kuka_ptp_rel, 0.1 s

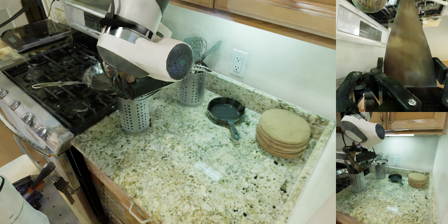R joints -8 -13 -11 -141 70 101 -127, 473 82 360, 26 90 -35, -96 27 -1, 72. Camera 77 -473 706, 55 50 -67, 67 -74 0

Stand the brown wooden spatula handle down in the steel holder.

PTP_REL {A1 -0.01, A2 0.92, A3 -0.06, A4 -0.07, A5 0.29, A6 0.10, A7 -1.00}
GRIP(31.7)
